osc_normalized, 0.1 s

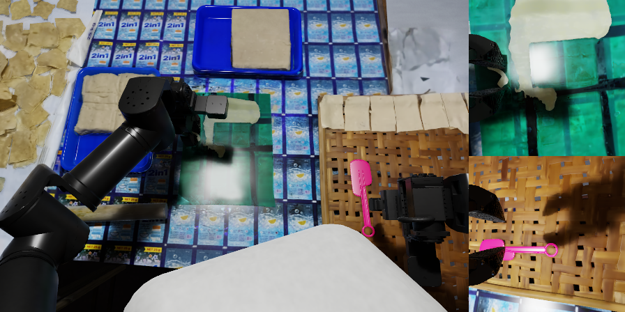R 268 -335 154, 17 -25 -95, 5 97 -24, 36. L 504 114 14, -3 -17 -98, -98 17 0, 27. Camera 155 17 871, 32 -1 -95, -4 -100 0

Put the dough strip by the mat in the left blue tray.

[0.000, 0.000, 0.000, 0.000, 0.000, 0.000, 0.21, -0.018, 0.067, 0.080, -0.002, 0.001, -0.006, 0.99]
